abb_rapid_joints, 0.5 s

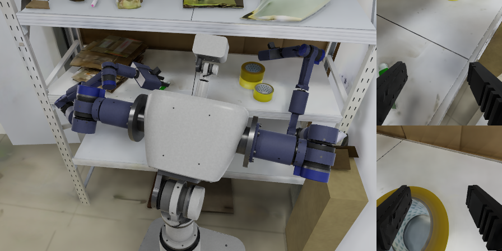R joints 1 89 91 -96 35 92 -20, 826 -157 152, 62 57 -54, 63 -77 -9, 43. L joints -7 50 -51 -144 -52 83 -34, 508 250 126, 61 -57 -55, -70 -71 -4, 47. Base. Camera -603 -212 981, 69 22 -69, 30 -95 0
T_ROB_R: MoveAbsJ [0.7,89.4,91.1,-95.6,35.4,91.7,-20.1], vmax, fine, tool0;
T_ROB_R: g_MoveTo 42.6;
T_ROB_L: MoveAbsJ [-7.2,49.6,-51.3,-144.1,-52.3,82.8,-34.1], vmax, fine, tool0;
T_ROB_L: g_MoveTo 47.0;
Set_base [0.0,0.0,0.0];

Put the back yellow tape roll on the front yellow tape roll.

T_ROB_R: MoveAbsJ [-19.6,91.5,110.1,-117.0,50.0,101.7,-41.1], vmax, fine, tool0;
T_ROB_R: g_MoveTo 43.5;
T_ROB_L: g_MoveTo 46.7;
